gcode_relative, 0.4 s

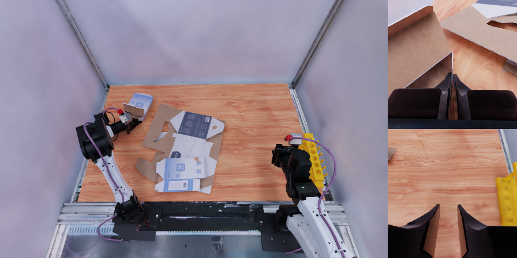R 273 -292 129, 92 1 -39, 1 -100 1, 30. L 473 385 25, 61 -78 -15, -78 -55 -29, 2. Camera -146 34 953, 53 5 -85, 6 -100 -2

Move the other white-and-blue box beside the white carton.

T1 G91 G1 X0.0 Y0.0 Z0.0 A0.0 B0.0 C0.0 S30.1
T2 G91 G1 X-0.1 Y3.0 Z1.4 A-6.9 B2.9 C12.9 S0.0
